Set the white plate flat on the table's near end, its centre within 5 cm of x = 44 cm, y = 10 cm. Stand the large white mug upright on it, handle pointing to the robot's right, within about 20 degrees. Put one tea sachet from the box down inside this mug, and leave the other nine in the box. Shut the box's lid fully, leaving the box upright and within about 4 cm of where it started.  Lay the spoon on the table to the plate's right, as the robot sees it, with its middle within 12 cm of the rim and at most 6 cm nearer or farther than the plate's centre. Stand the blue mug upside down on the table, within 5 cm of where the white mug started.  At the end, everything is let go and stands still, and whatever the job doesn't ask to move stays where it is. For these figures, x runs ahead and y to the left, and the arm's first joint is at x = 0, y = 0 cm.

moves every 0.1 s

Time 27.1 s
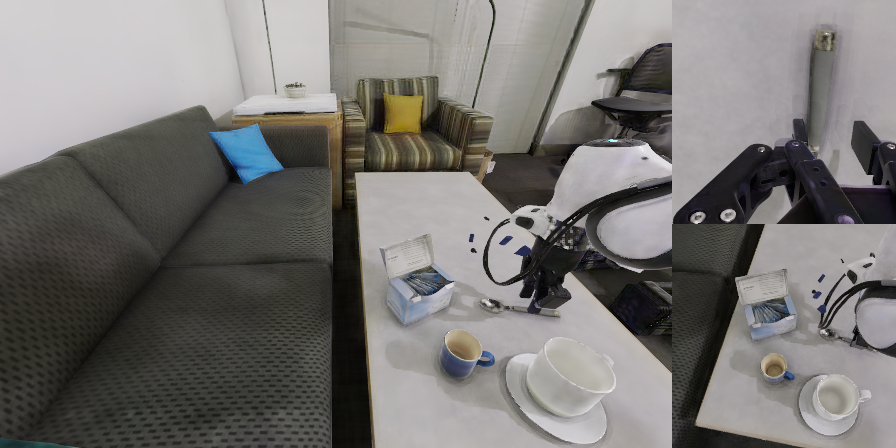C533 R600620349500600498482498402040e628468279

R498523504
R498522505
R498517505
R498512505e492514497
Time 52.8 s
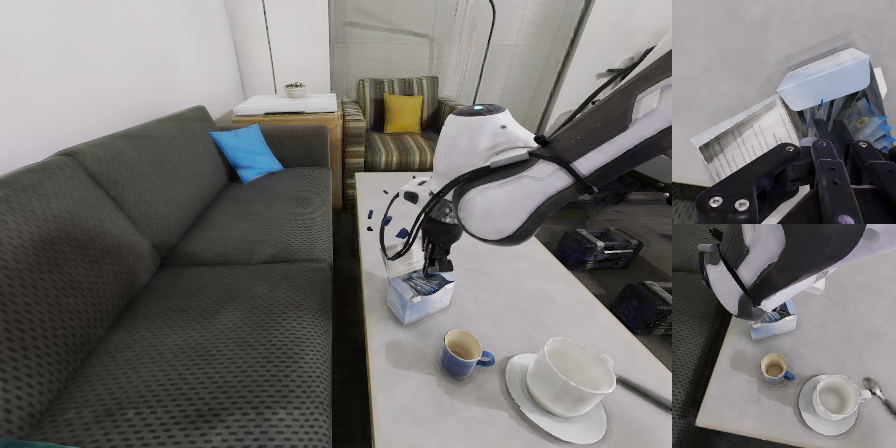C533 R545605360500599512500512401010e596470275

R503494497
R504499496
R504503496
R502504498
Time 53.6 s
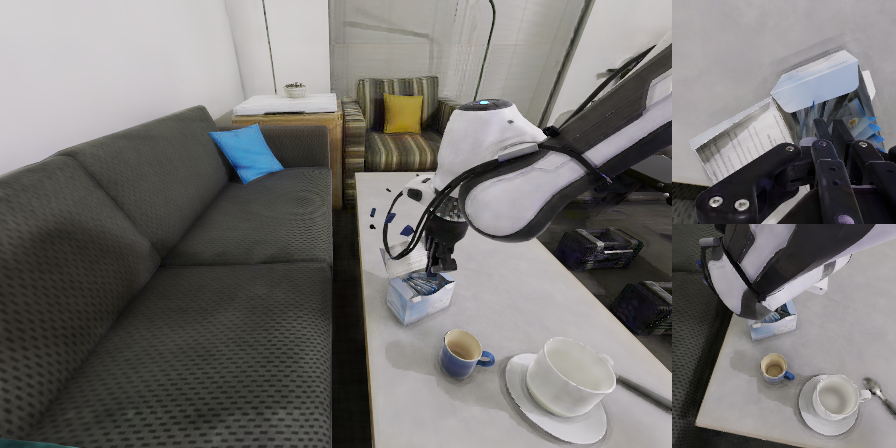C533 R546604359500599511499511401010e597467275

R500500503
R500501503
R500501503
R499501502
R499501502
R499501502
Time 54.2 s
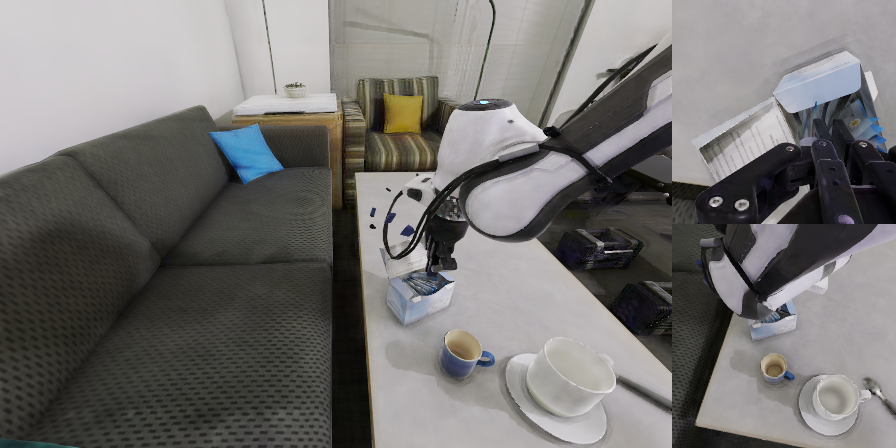C533 R546604359500599512500512401010e597467275

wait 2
R499502500
R499502499
R500502499
R500502500
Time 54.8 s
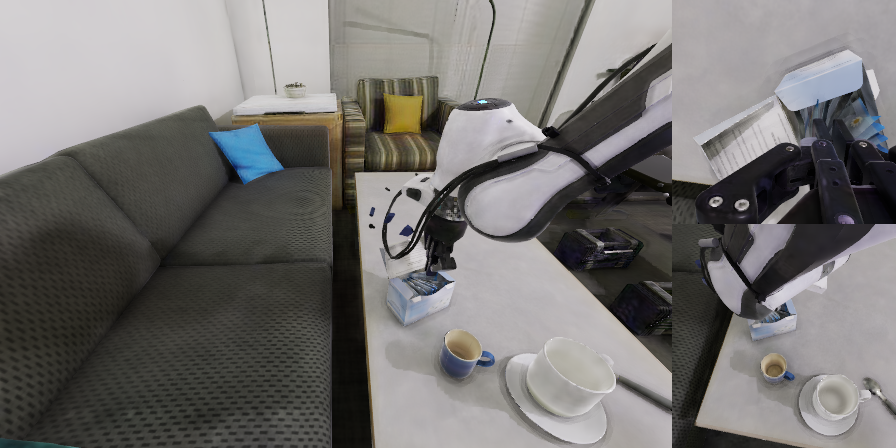C533 R546604359500599512500512401010e597467275

hold
hold
hold
hold
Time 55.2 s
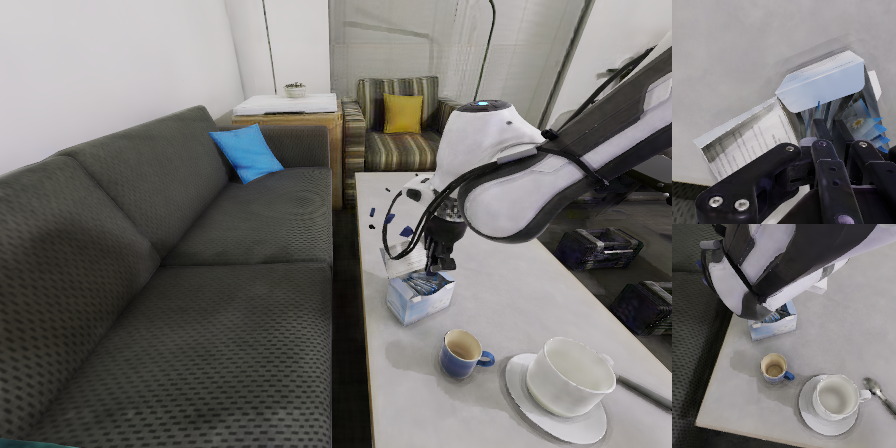C533 R546604360500599512500512401010e597468275

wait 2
R500501500500499500500
R500503501500498500500
R500504503500497500500
R500505504500496500500
R500504503500496500500
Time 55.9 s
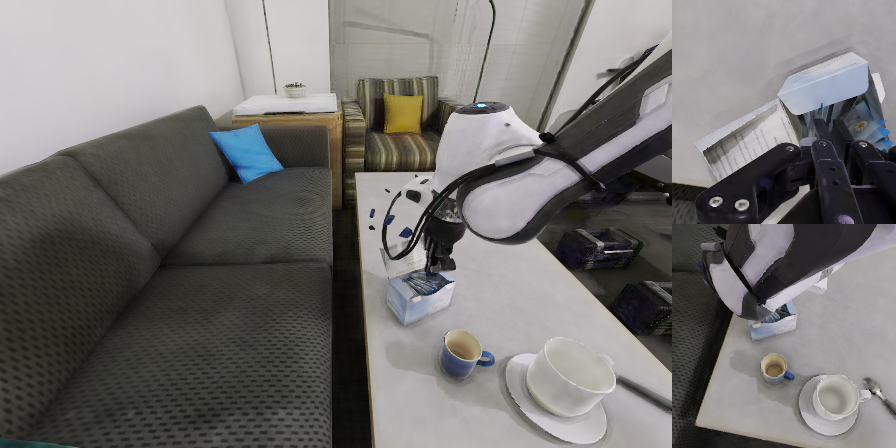C533 R546605360501599512500512401010e597469275

R499503502500496500500
R499502501500497500500
hold
hold
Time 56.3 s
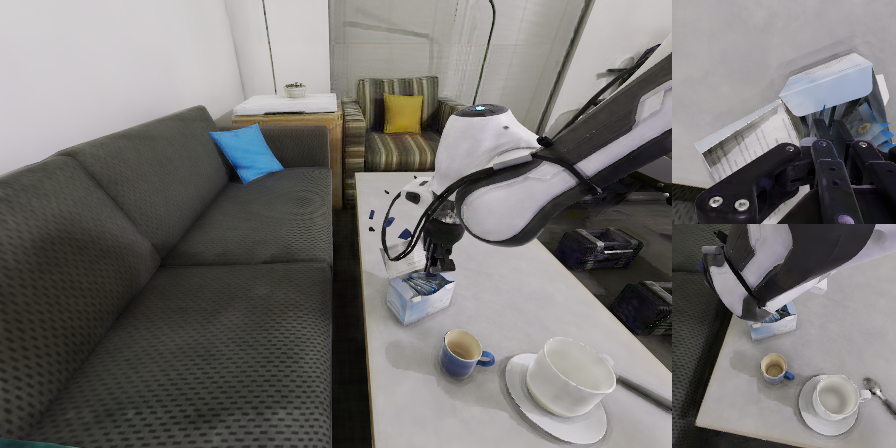C533 R546606361501599513501513401010e596470275

hold
hold
hold
hold
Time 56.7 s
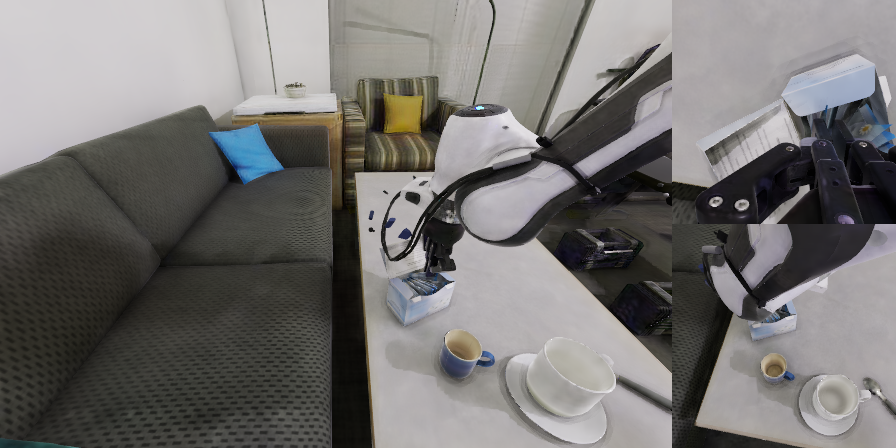C533 R546606361501599513503513401010e596471275

hold
hold
hold
hold
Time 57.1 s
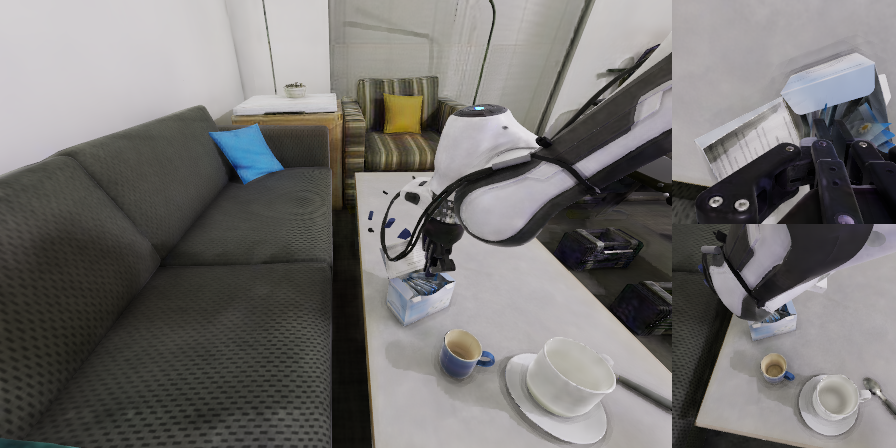C533 R546606361501599513504513401010e596471274

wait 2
R501500502
R501501503
R500503503
R500504502
R499506501
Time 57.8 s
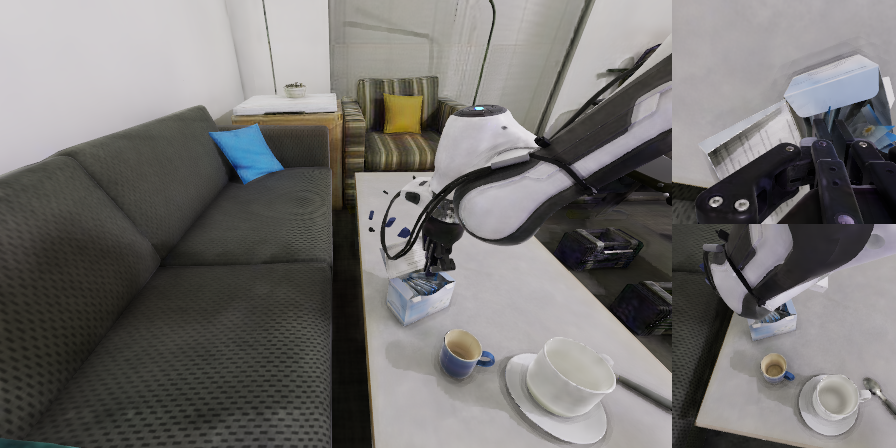C533 R546606361501599512503512401010e597472274

R499506501
R499506501
R499505502
R498505502
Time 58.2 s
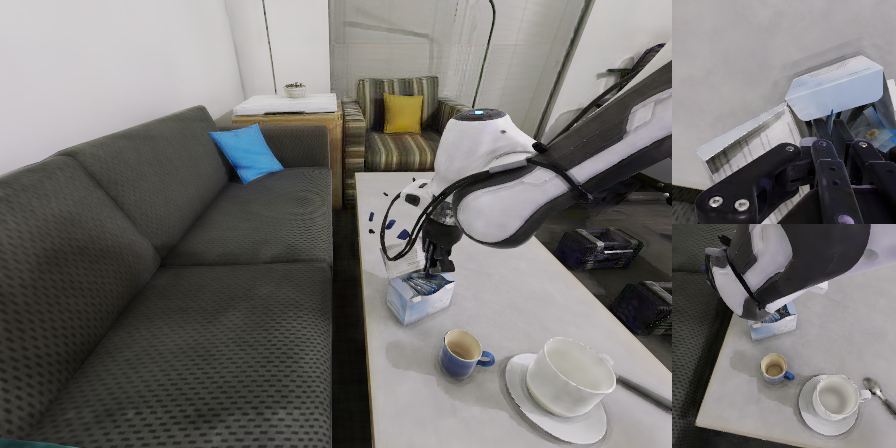C533 R546608362500599513503513401010e597474274

R499507500
R499506499
R499506498
R499506497
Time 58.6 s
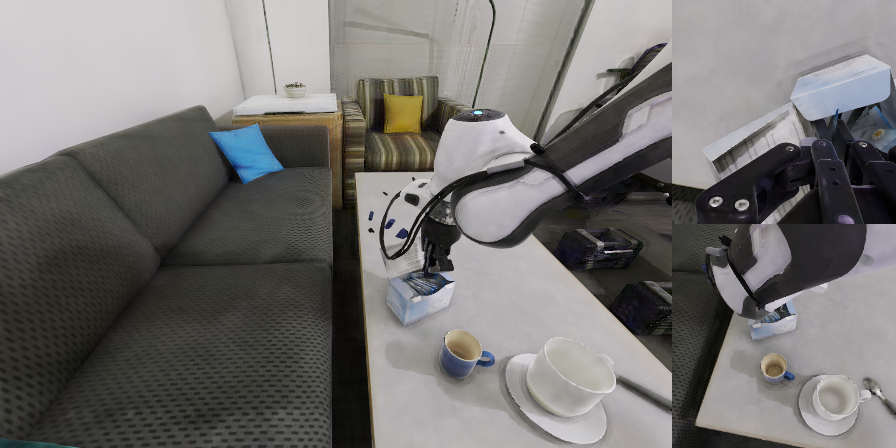C533 R546608363500599513503513401010e597475273

R500506496
R500506496
R500506496
R500505496499500500490
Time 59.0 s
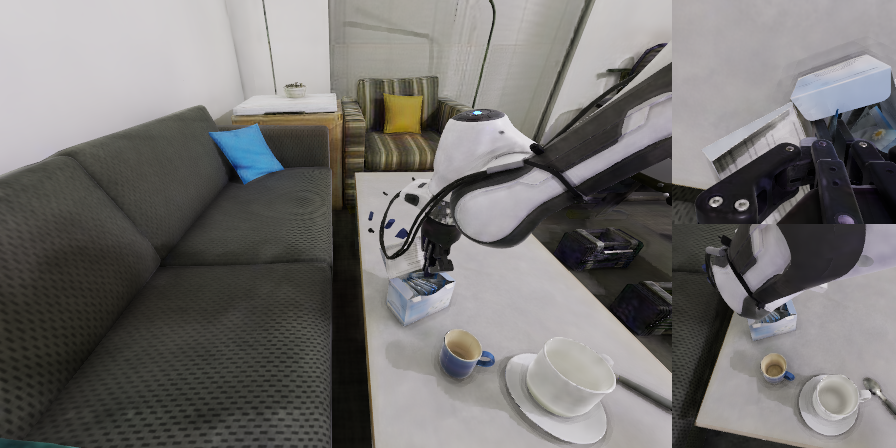C533 R546608363500599513503513401009e597475273

R500505496499500500490
R499505496499500500492
R499504497e494501498
R499504497
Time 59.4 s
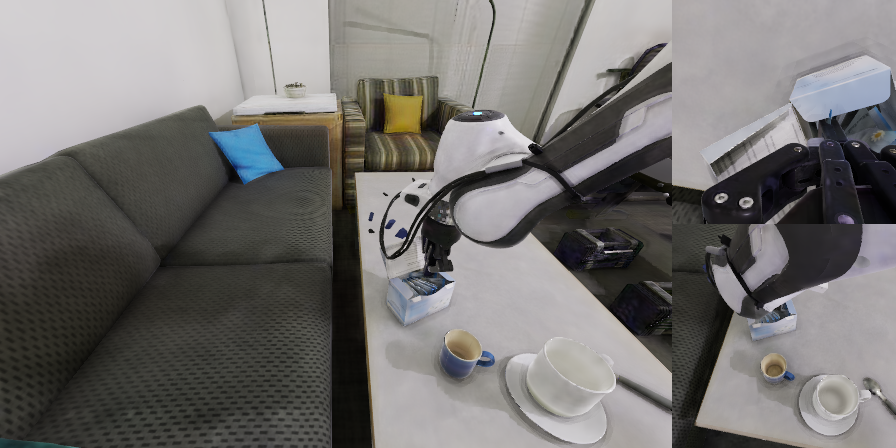C533 R546608363500599512503512401001e596476273

R499504497
R499504497
R499504497
R499504497
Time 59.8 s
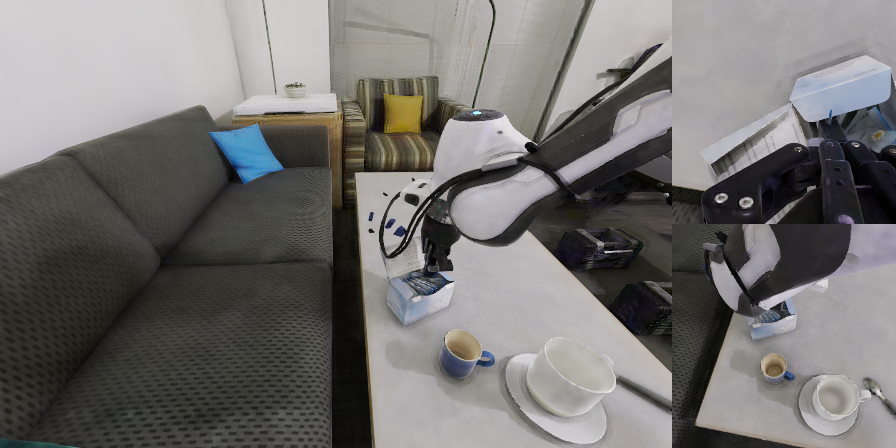C533 R546608363500599512504512401001e596476273

R499504497
R499504497
R499504497
R499504497
R499504497
R499504497
R499502494
R499500491
R499498488
R499496486
R499493483
R499490481
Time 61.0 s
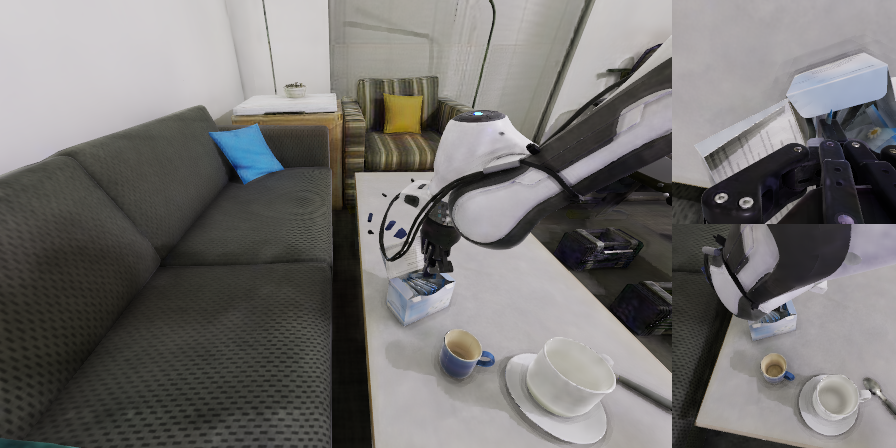C533 R546608362499599512505513401001e596475273

R501485481
R504480483
R505471485
R506463488
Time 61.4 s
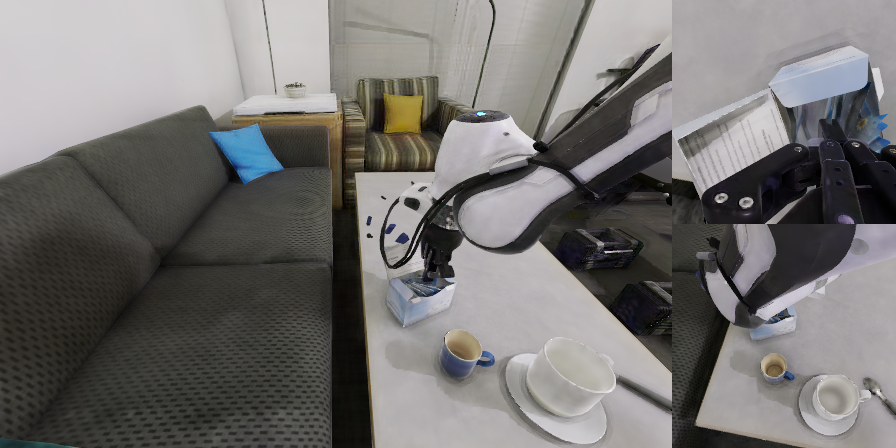C533 R544607357499599511505511401001e595469274

R506456491
R507453492
R508452491
R510453490
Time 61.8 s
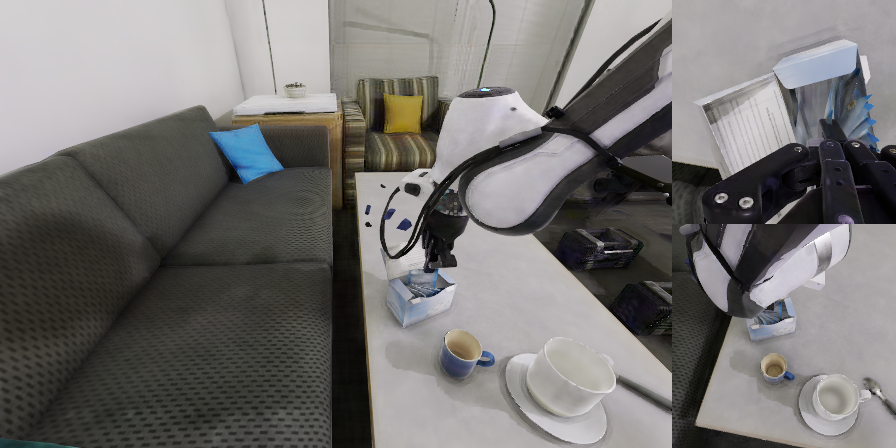C533 R543599356499599511505511401001e595460276

R510452490
R511450489
R514446486
R517443482
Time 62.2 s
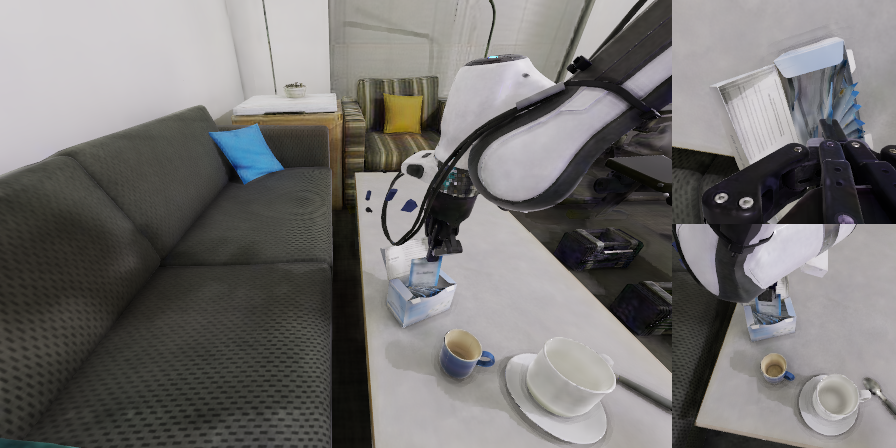C533 R543591355499599511505511401001e595451276

R529450470500492499498
R541457458499483499498
R556466442497472499498
R565472430495466500498
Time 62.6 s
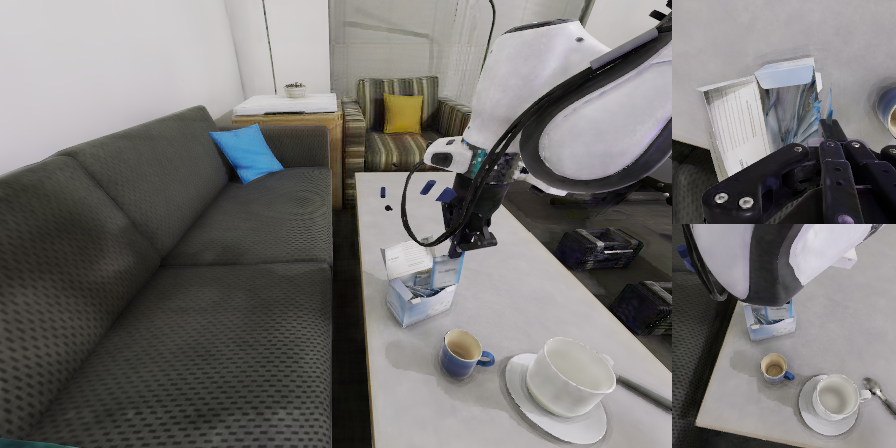C533 R553583346500600509523509403001e602436276

R569474422495462500498
R569474418495461500498
R563475418496462499498
R557475420496464498498
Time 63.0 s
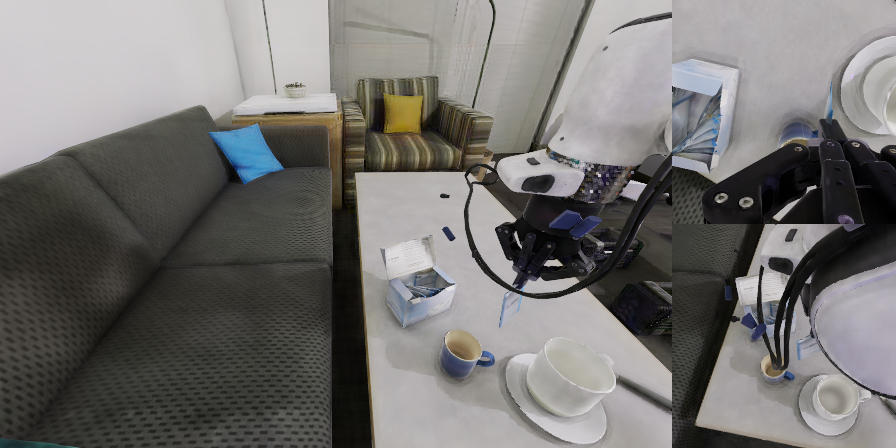C533 R573583326499600503559503419001e615426276

R547476430497469498498
R541477441498473499498
R531477457500480499498
R524478468501486500498e503469485
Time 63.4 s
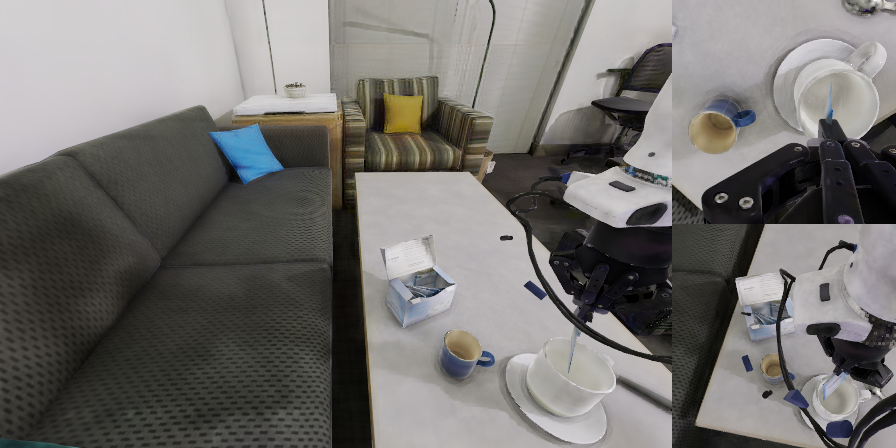C533 R583582311501600499578498438001e620420274

R515478480501492500498
R509479487502496501498
R506480492502498501498
R505481494
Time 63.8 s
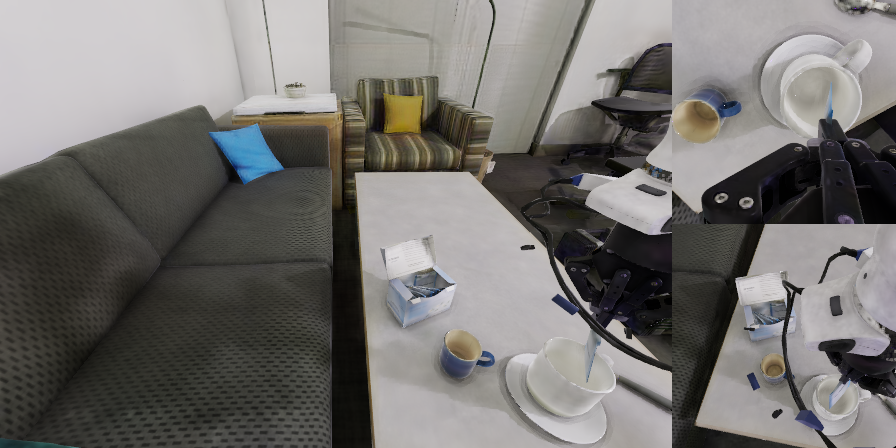C533 R585582308501600498581498442001e620418273

R505482494
R505482494
R505484495
R504487495
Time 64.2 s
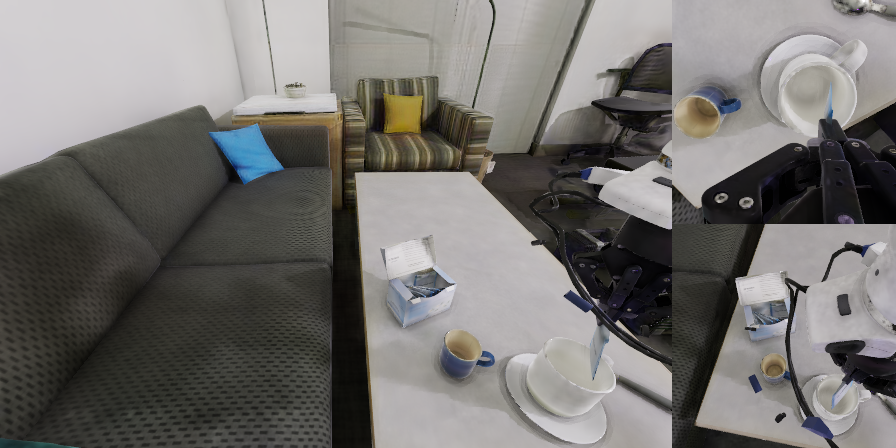C533 R586579308500600499582500442001e621415271

R502492497
R500496498
hold
R499503500
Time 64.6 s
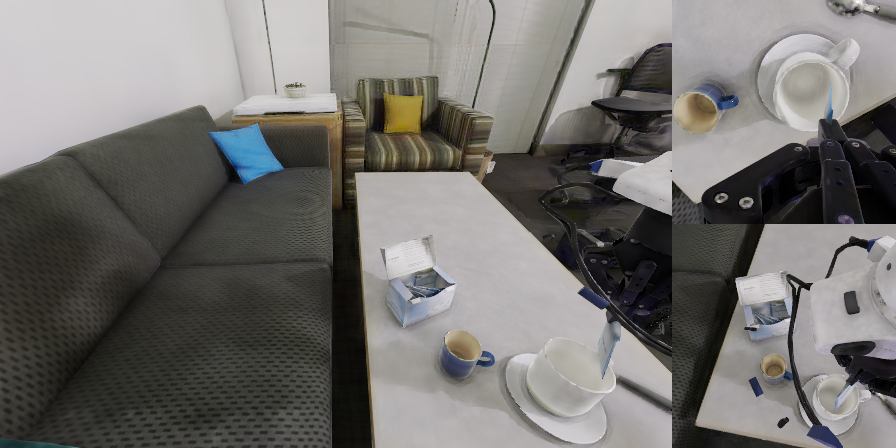C533 R587576307500600500582500443001e621413270

R499504501
R499504501
R498504502
R498504502
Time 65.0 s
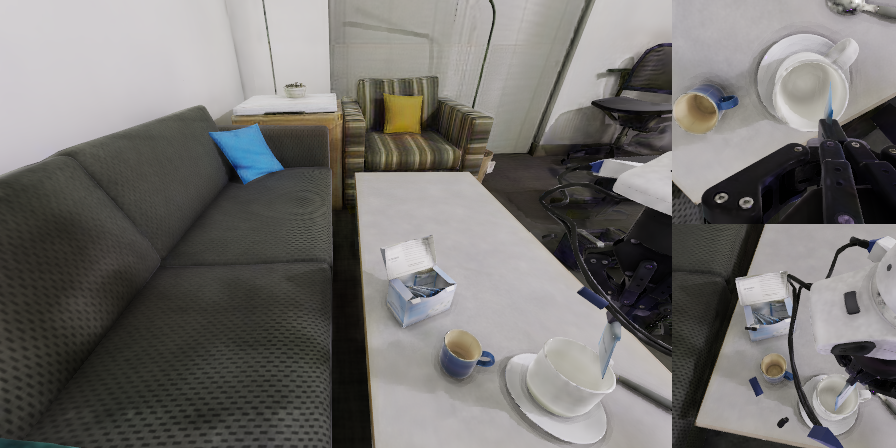C533 R587576307500600500581500442001e621413270

R498504502
R498504502
R499503502
R499503502
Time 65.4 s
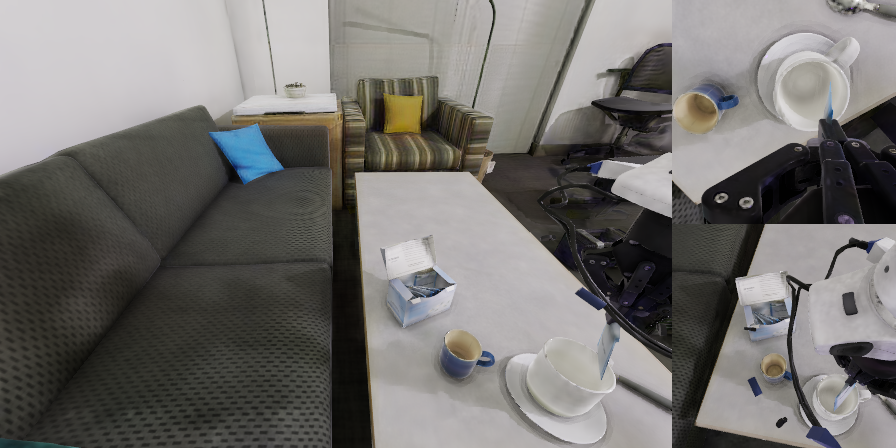C533 R586577307500600500581500442001e621413270

R499502502
R500501502
R500501501
hold
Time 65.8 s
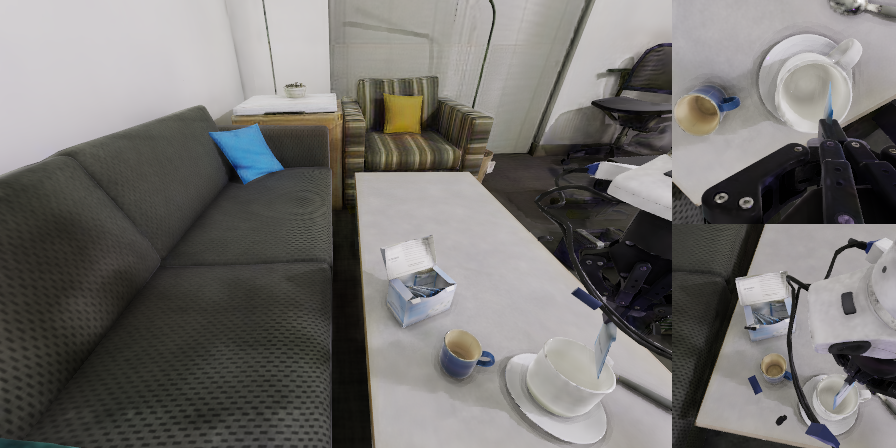C533 R586577307500600500581500442001e621414271

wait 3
R498501503
R496503507
R494507509
R493511510
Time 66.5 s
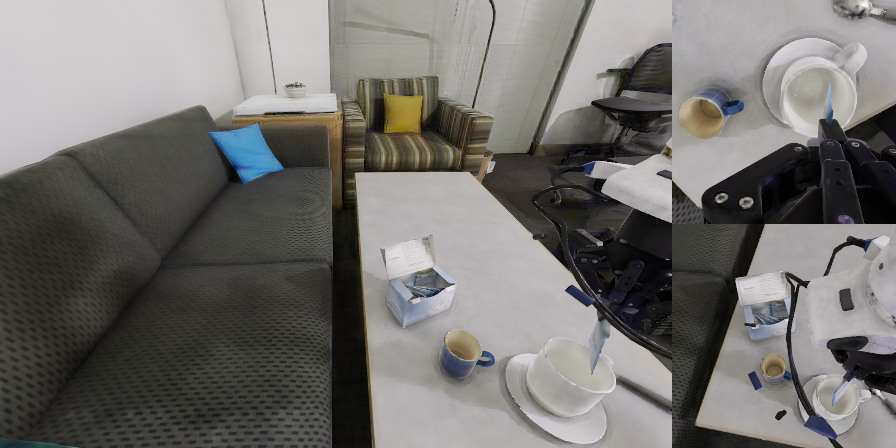C533 R586578309500600501581501442001e620415271

R494517507
R496521504
R498524502
R500526501
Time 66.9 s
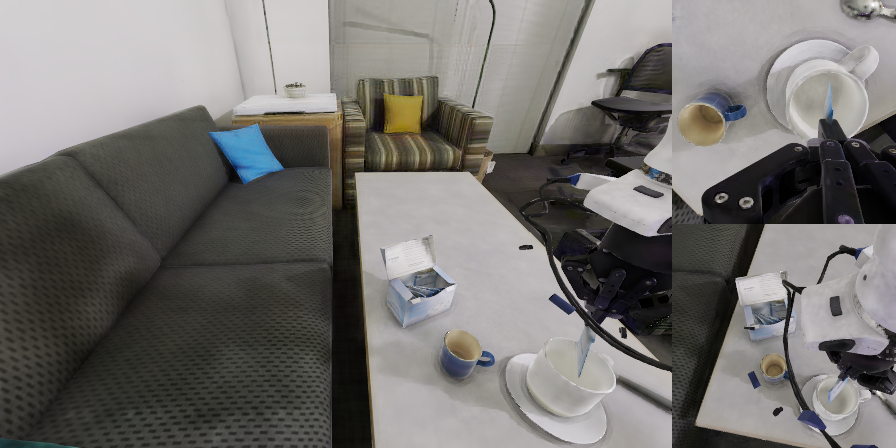C533 R585583310500600500582500442001e619420274

R500527501
R499528501
R499530501
R500532500
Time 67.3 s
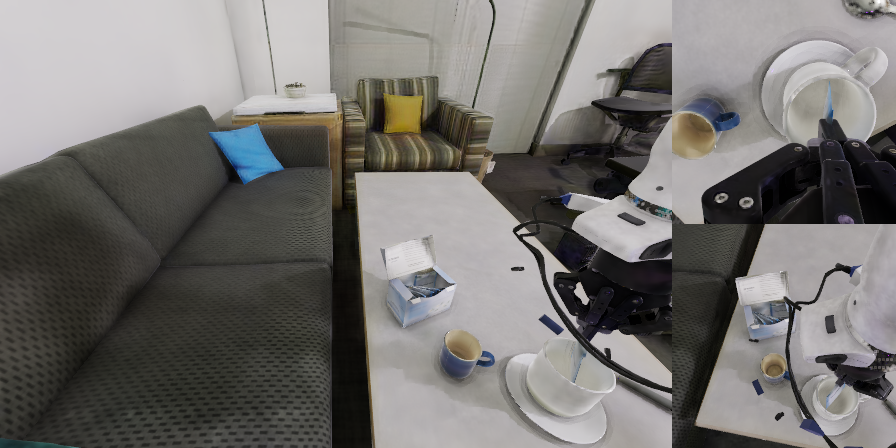C533 R585591309500600500582499442001e617426276

R500534500
R500535499
R499532500
R499529500
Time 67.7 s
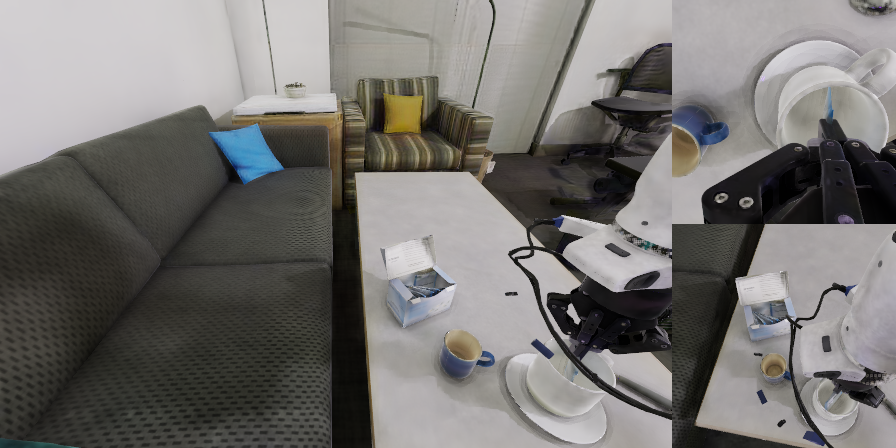C533 R586600308501600499582499442001e614434278

R499519502
R499511503
R498504503
R499501503
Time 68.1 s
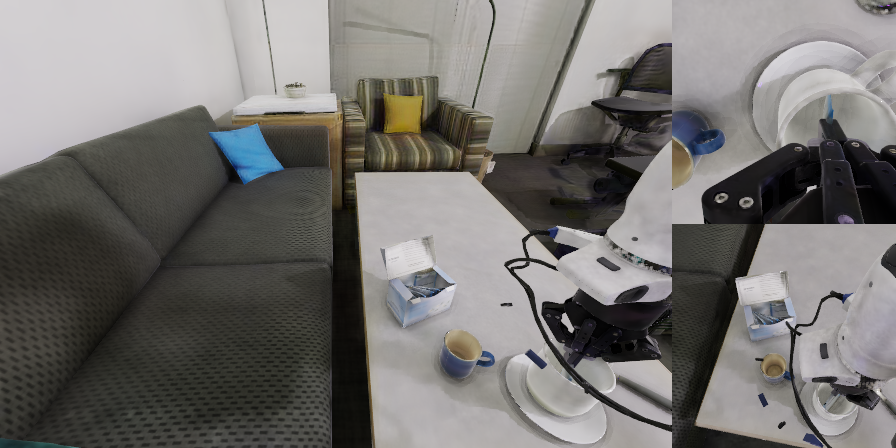C533 R586604308500600500582499442001e613438279

R499499502500500500524
R499499501500500500524
R499499500500500500522
R500500499500500500512
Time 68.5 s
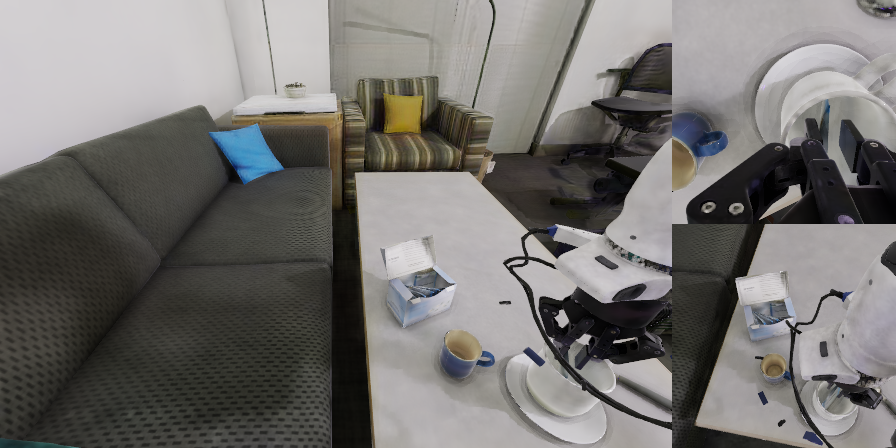C533 R585604309500600500582500442024e613438279

hold
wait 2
R502490496
R504481492
R507467488
